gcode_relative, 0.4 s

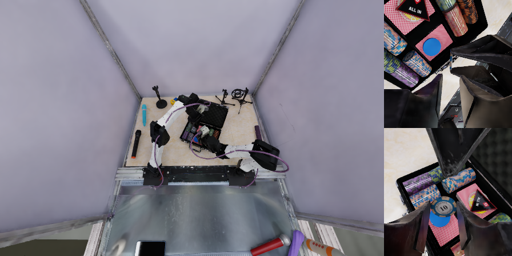R 250 -13 130, 80 55 -22, 57 -82 5, 38. L 291 2 180, -18 -47 -87, -75 -51 43, 27. Camera -167 5 978, 49 3 -87, -1 -100 -4

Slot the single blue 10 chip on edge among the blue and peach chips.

T1 G91 G1 X-0.2 Y0.7 Z-0.2 A-0.1 B-0.1 C0.0 S32.1
T2 G91 G1 X-0.2 Y0.2 Z0.7 A0.0 B0.0 C0.0 S26.8
